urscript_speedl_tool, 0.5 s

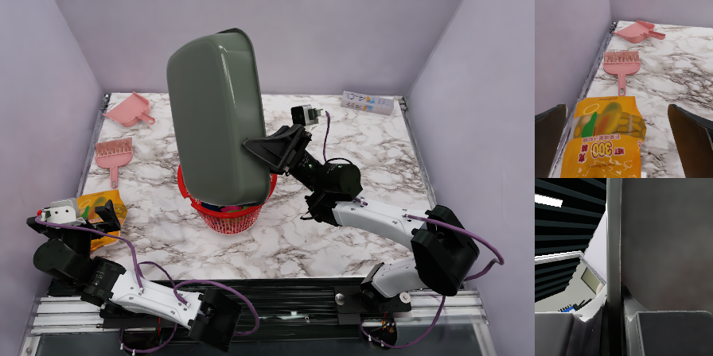R -11 499 373, -71 -67 23, -50 70 50, 8. L -408 757 357, -21 2 98, 98 0 21, 104. Camera 958, 4 86 51, 100 -4 0

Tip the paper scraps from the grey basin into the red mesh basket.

speedl(in_tool([-0.001, -0.002, 0.003, -0.01, -0.01, -0.02]), a=5) # right
rq_move(255) # right
speedl(in_tool([0.000, 0.000, 0.000, 0.00, 0.00, 0.00]), a=5) # left
rq_move(0) # left
